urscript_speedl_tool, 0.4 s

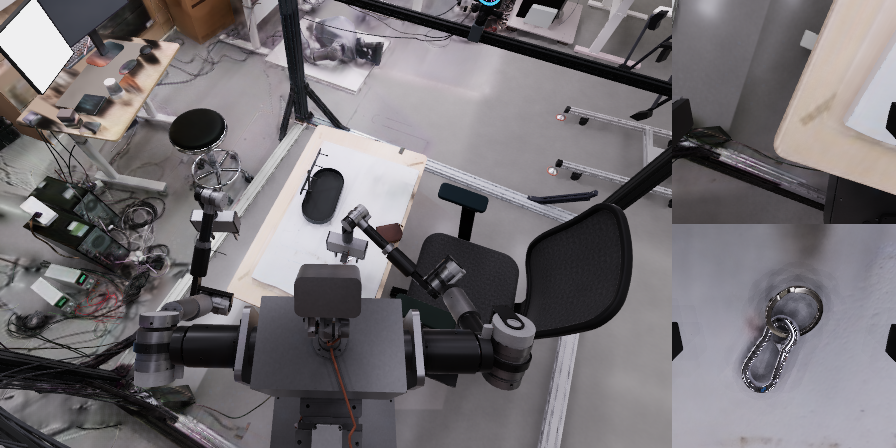R 36 1363 587, 1 100 1, -96 0 29, 82. L -434 1234 619, -2 100 -2, 100 2 -2, 82. Camera 1408, 0 88 48, 100 1 0

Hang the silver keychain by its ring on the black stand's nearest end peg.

speedl(in_tool([0.001, 0.005, 0.016, 0.00, 0.00, 0.00]), a=5) # right
rq_move(0) # right
speedl(in_tool([0.000, 0.000, 0.000, 0.00, 0.00, 0.00]), a=5) # left
rq_move(0) # left
